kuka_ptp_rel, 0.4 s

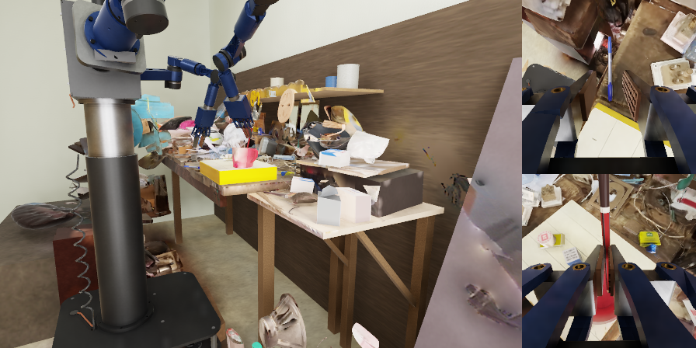R joints 7 69 -91 62 50 62, 462 31 188, 49 41 -77, 63 -77 0, 4. L joints 3 54 -88 84 -96 -1, 328 310 129, -18 36 -92, 90 44 -1, 28. Camera -75 -1147 261, 44 88 -18, 89 -45 0

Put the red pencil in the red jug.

R: PTP_REL {A1 -2.33, A2 0.39, A3 -0.53, A4 -3.25, A5 -0.23, A6 1.61}
R: GRIP(0.0)
L: GRIP(30.0)
